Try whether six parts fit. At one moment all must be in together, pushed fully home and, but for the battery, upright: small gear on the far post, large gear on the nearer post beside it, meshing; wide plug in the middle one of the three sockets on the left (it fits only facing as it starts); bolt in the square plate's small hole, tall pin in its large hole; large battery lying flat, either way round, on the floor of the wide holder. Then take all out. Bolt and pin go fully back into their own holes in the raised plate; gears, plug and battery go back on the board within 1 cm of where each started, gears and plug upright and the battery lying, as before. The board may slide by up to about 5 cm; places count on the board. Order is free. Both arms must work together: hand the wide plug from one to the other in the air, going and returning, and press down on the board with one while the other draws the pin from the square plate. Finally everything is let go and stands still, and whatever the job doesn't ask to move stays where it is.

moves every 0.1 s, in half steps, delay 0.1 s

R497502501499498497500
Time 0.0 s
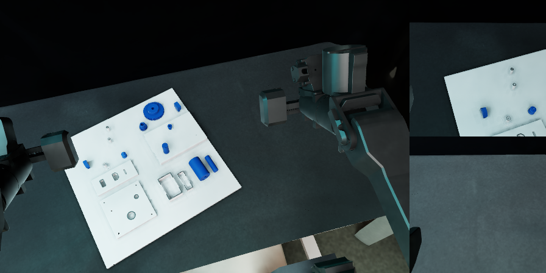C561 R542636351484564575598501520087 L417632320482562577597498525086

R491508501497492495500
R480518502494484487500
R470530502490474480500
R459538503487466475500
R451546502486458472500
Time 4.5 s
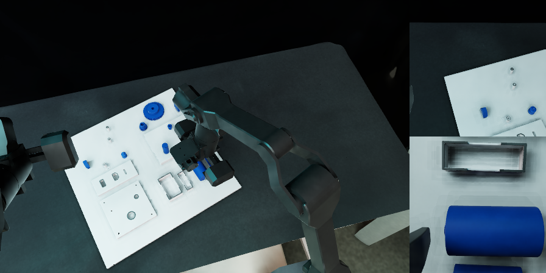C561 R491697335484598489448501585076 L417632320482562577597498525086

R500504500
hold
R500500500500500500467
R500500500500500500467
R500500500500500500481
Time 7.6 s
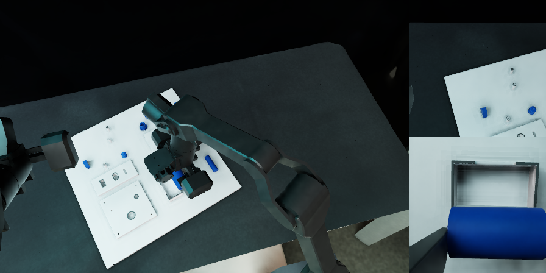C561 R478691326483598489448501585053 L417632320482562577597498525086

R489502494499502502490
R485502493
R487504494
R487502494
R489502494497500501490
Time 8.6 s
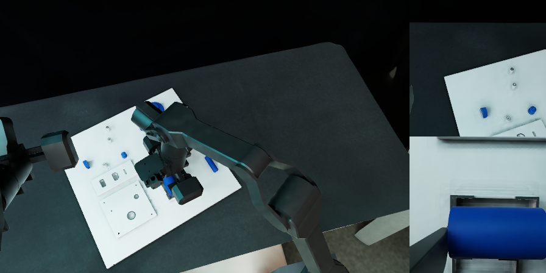C561 R473692323482598488449501586053 L417632320482562577597498525086

R496508499
R499508497
R500508500
R499508502
R500506500
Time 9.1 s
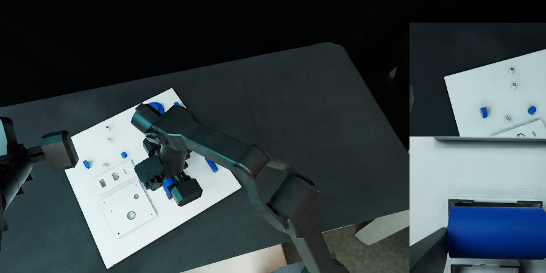C561 R473694323482598488449501586053 L417632320482562577597498525086

R499504502
R499504502
R499502504
R497502501
R497502501
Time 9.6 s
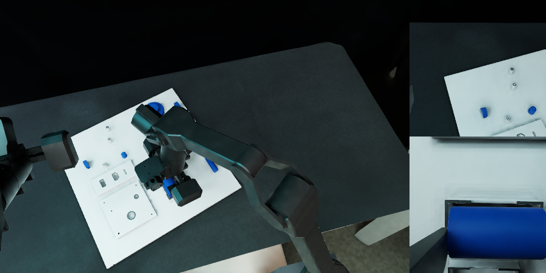C561 R473695323483598488449501586053 L417632320482562577597498525086

R497502501
R499502502
R500504500
R499504502
R500504500
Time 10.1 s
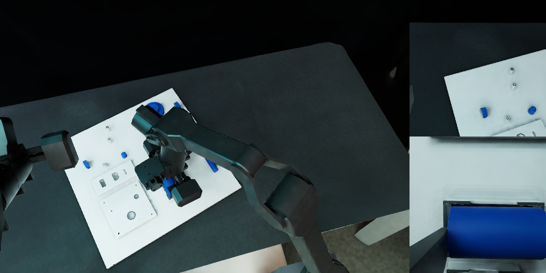C561 R473696323483598488449501586053 L417632320482562577597498525086

hold
hold
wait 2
R500502500
R500506500
R500506500
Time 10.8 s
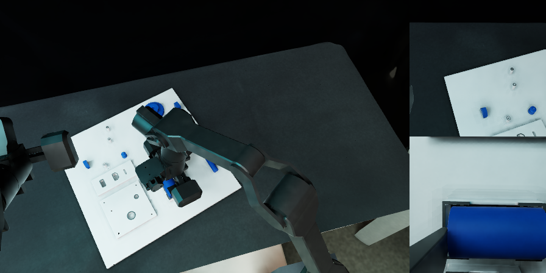C561 R473697323483598488449501586053 L417632320482562577597498525086

R501508498
R500504500
hold
hold
R499500502
R499500502502500501517
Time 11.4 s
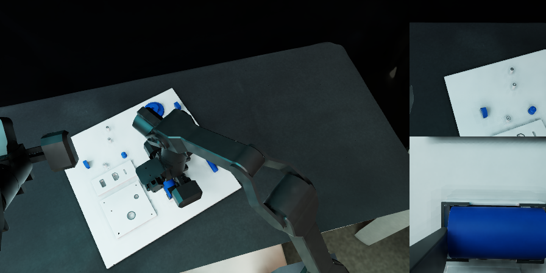C561 R473698323482598488449501586053 L417632320482562577597498525086

R499500502502500501517
R500500500502500501513
hold
hold
hold
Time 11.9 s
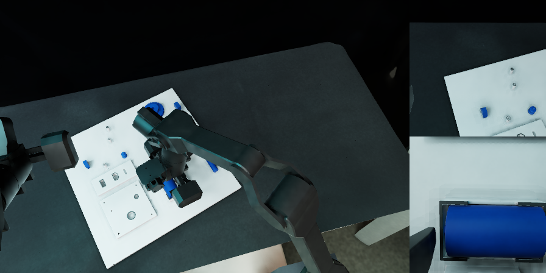C561 R473698324482598489449500586069 L417632320482562577597498525086

hold
R500490500
R500478500
R498472499
R500470500
R501470498
R501470498
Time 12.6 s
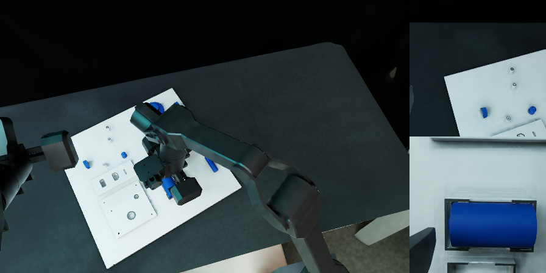C561 R473692324482598489449500586069 L417632320482562577597498525086

R498482499
R498494499
hold
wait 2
R499500504500504500500
R497500514500514500500
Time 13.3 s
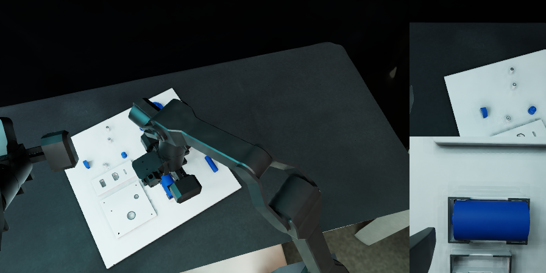C561 R472689324482598489449500586069 L417632320482562577597498525086

R495500528500526500500
R491498539500538500500
R488498547499548502500
R490498554499556504500
R489496558501560504500
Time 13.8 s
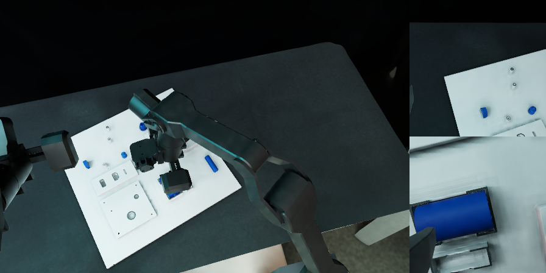C561 R471689332479598495476500597069 L417632320482562577597498525086

R490496560499560504500
R493496559498558506500
R493496552499552508500
R497498546500544506500
R497498533498534506500
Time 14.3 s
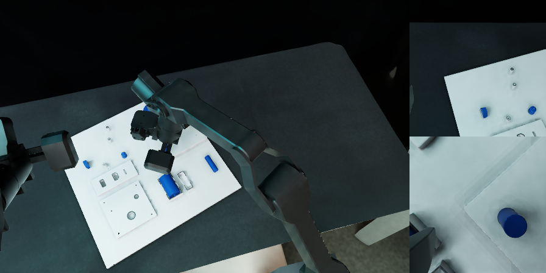C561 R469688346476597507525500597069 L417632320482562577597498525086

R500498519499520504500
R499498510499510502500
R499500502
hold
hold
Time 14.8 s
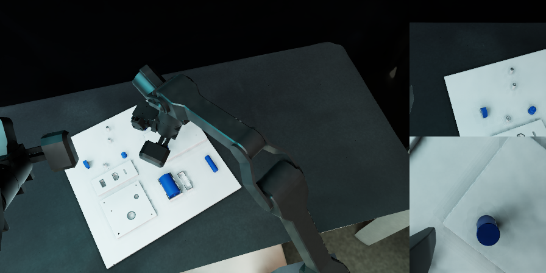C561 R469688350476597510538500593069 L417632320482562577597498525086

hold
hold
hold
R503512499500498500465 L488500498500496500500
R503524497500498500465 L479500495500494500500
R501520496500500500479 L484498497
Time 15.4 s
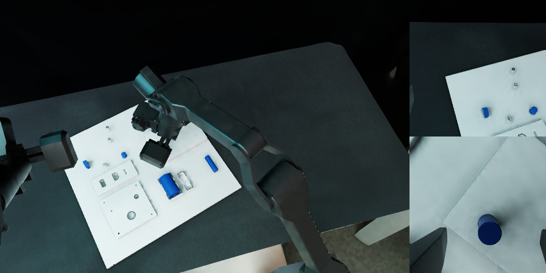C561 R469689349476597509537500593045 L416632320481562576597498526086

R501514498 L484498497500494500500
R500514500500500500506 L479500495500492500500
R500518500 L473500493500492500500
R501520498 L473500493500492500500
R501520498 L472500495500492500500
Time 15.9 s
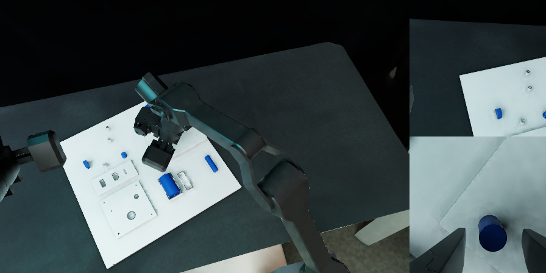C561 R469693349476596510537500593034 L411632318476562575595498532086

R501520498 L473498493500492500500
R500516500 L472498495500492500500
R500510500 L472498495502492501500
R501506498 L473500493502492501500
R500504500 L473500493500490500500
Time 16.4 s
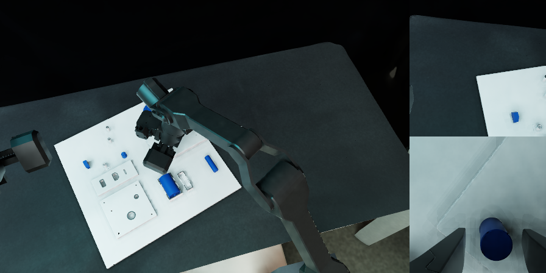C561 R470697349476596510537500593034 L404632317471562573592498538086

L484498497
R500500500500500500472 L486498497500496500500
R500500500500500500472 L482500496500494500500
R501502498500500500485 L482500496
R500496500500500500494 L484500497500496500500
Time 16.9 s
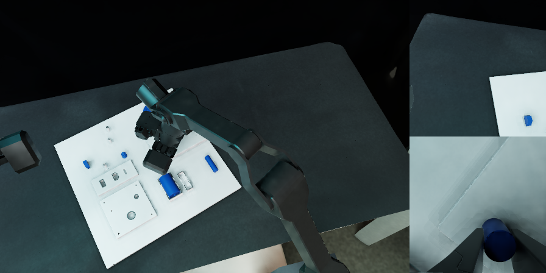C561 R469697349475596509537500593013 L399633316467562571590498543086

R501492498500500500494 L482498496502496501500
R500488500500500500494 L484498497502494501500
R500492500 L488500498
R499492502 L491500497
R500494500 L488498498500496500500
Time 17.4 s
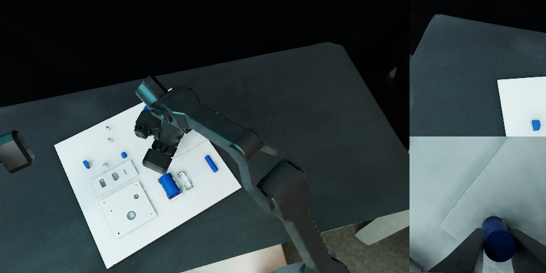C561 R469695349476597509537500593013 L396633315465562570589498546086

R498492499 L488500498
R498492499 L492500499
R500492500 L491500497500496500500
R500494500 L494500498
R500494500 L496500501
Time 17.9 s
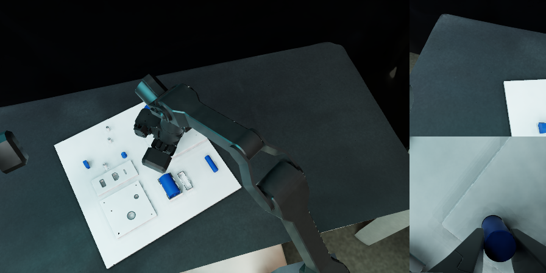C561 R469694349476597509537500593013 L393633315463562569587498549086

R500490500 L494498500
R500490500 L492498499
R497488501 L494498498500498500500
R499488502 L494500498
R500490500 L492500497500496500500
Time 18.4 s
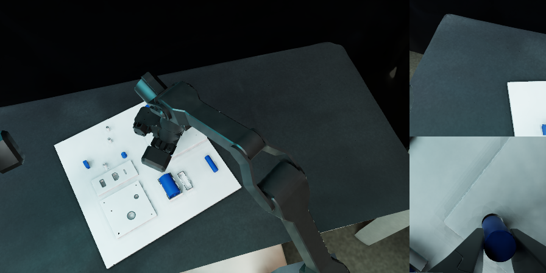C561 R469692349476597509537500593013 L392632314462562569587498550086

R500490500 L492498499
R500488500 L494498500
R499492502 L494498498
R500496500
hold
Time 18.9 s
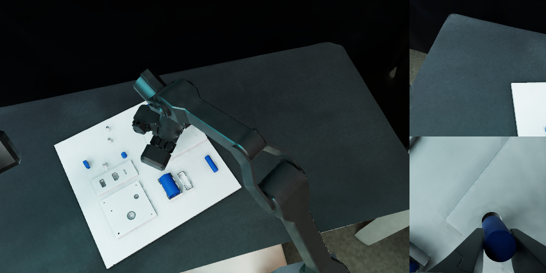C561 R469690349476597509537500593013 L390632314461562568586498551086

hold
hold
R487500483499500497490
R458508431492500491490
R431514367487500483490
R423516322487500477490
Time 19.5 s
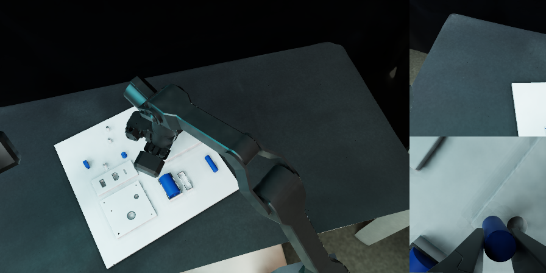C561 R464690340480598507537501593013 L390632314461562568586498551086

R437514312489502475490
R458510338495502477490
R479506394499500485490
R493502458500500494490
R500500494
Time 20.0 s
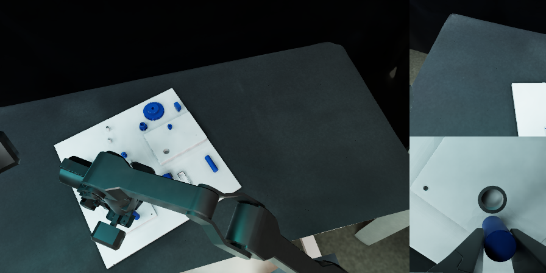C561 R452693303497600501537500593013 L390632314461562568586498551086

hold
hold
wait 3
R493502502
R487502506
R488502504
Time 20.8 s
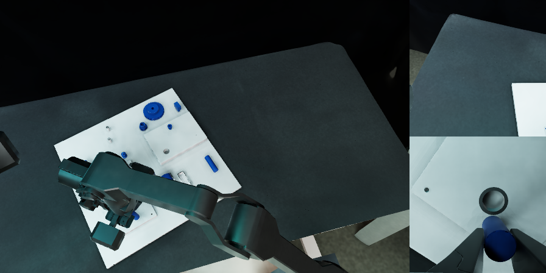C561 R452693304497600501537500593013 L390632314461562568586498551086

R491502503
R491502503
R488502504502500501490
R491500503
R496502501
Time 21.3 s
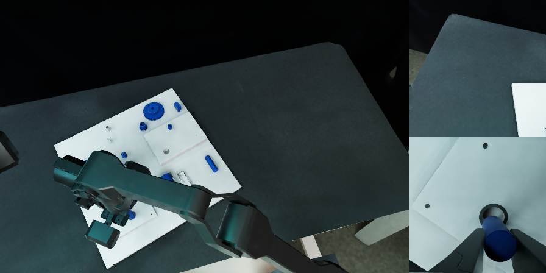C561 R449693305497600502537500593013 L390632314461562568586498551086

R499504502
R500506500
R500506500
R500504500
R500504500
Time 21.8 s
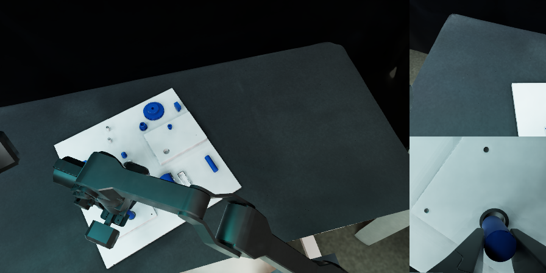C561 R449694305497600502537500593013 L390632314461562568586498551086

R497502501
R497502501
R497500503
R497502501
R497502501
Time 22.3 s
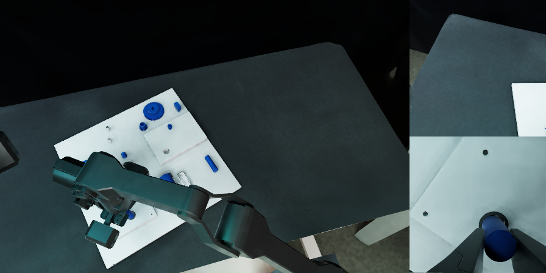C561 R448695305497600502537499593013 L390632314461562568586498551086

R497502503
R499502502503500509490
R503502499508500520490
R503504497509500522490
R504502499508500520490
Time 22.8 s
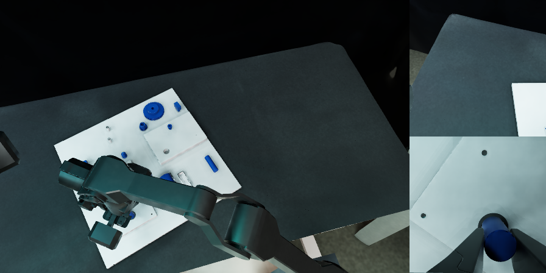C561 R449696305490599505537499593013 L390632314461562568586498551086

R504502499507500517490
R504502499507500517490
R503500499504500512490
hold
hold
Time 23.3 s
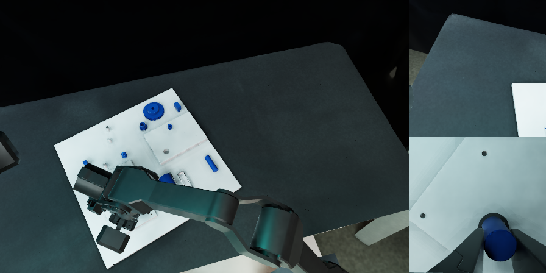C561 R449696305477597510537499593013 L390632314461562568586498551086

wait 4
R500502500
R500506500
R500508500
R500508500
R500506500
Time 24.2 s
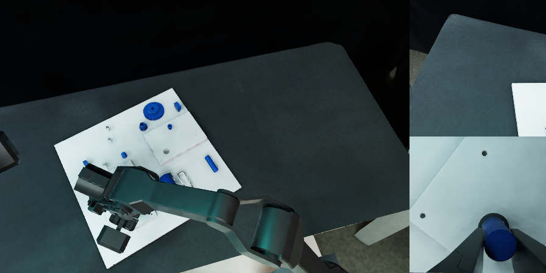C561 R450696305476597510537499593013 L390632314461562568586498551086

hold
R499500502
R501500503
R501498503500500500514
R499498502500500500513
R500498500500500500512
hold
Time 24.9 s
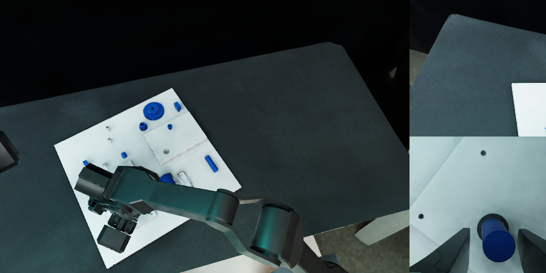C561 R450697305476597510538499593026 L390632314461562568586498551086

hold
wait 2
R500488500
R500476500
R500468500
R500470500
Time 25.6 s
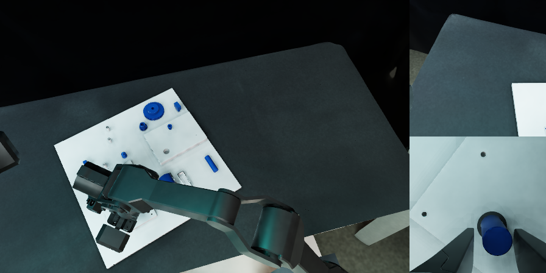C561 R450694305477597510537499593024 L390632314461562568586498551086

R500470500500500500507
R500468500500500500507
R500476500
R498488499
R500498500
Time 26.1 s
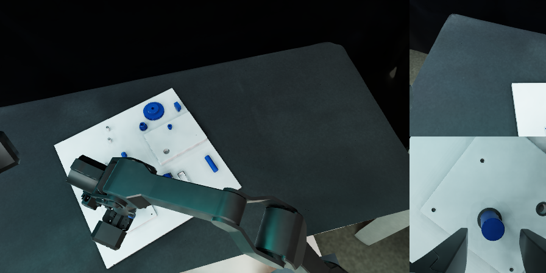C561 R450687305477597510537499593031 L390632314461562568586498551086

hold
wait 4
R501502530501506503500
R508508602503522505500
R528514691505542510500
R561520751508556513500
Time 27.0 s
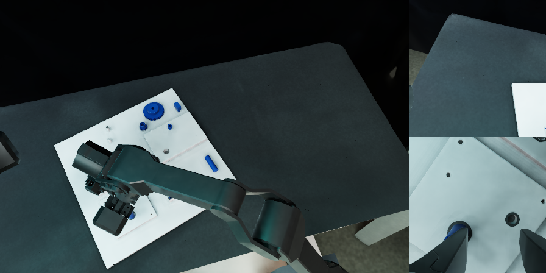C561 R451688318475596514546499589031 L390632314461562568586498551086

R593524762510558514500
R605520721511550512500
R581514641508532507500
R536506556503514503500
R503502509
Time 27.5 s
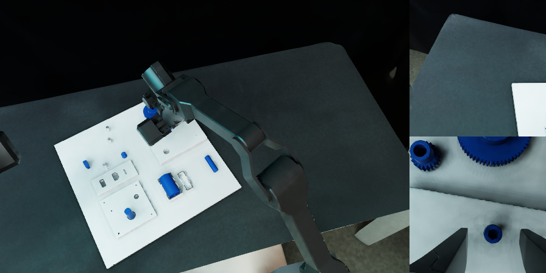C561 R471693368476592531577499563031 L390632314461562568586498551086

R495502496
hold
hold
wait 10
R503510499
R501520496500498500500
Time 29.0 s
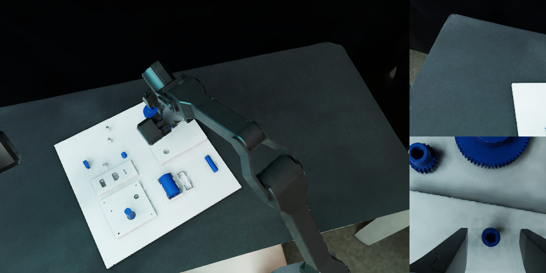C561 R471694367476592531577499564031 L390632314461562568586498551086

R501514496
R500506500
R500506500
R500510500
R498512499
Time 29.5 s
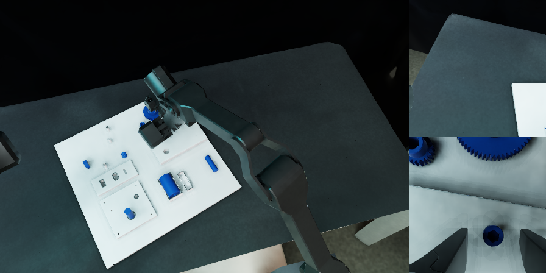C561 R471697367475592531577499564031 L390632314461562568586498551086

R498508499
R500508500
hold
hold
R499498502500500500470
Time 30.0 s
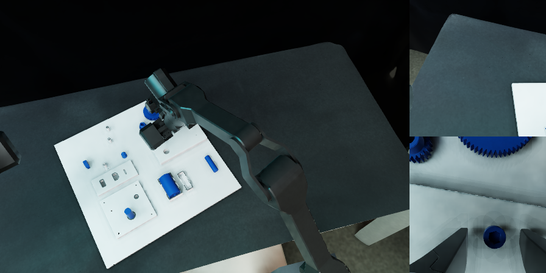C561 R471699367475592531577499564031 L390632314461562568586498551086

R499498502500500500470
R500500500500500500485
R500500500500500500492
R502498501500500500492
R500500500500500500492
